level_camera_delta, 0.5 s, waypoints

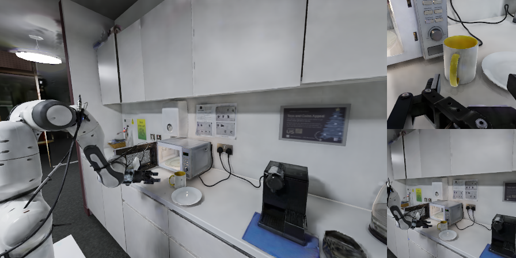R -233 436 891, 88 24 41, 41 2 -91, 88. Camera 540, 0 13 99, 100 2 0

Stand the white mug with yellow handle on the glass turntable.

R523505514497498500500
